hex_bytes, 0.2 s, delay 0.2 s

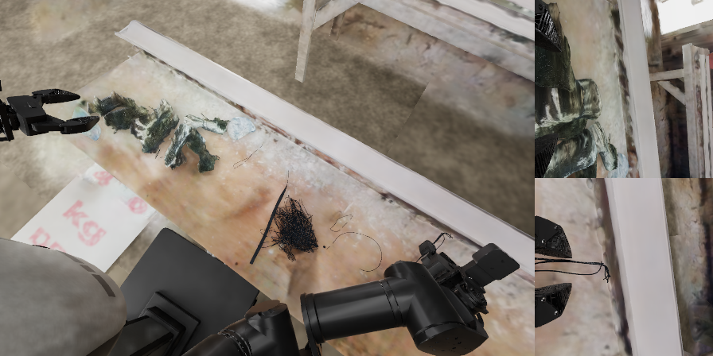R 445 694 58, 47 75 47, 70 0 -71, 30. L -492 564 431, 55 57 61, 72 4 -70, 92. Camera 755, -1 93 36, 100 1 0

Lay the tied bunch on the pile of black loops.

7C877E7C285A8017B0FFF800800800800800800000
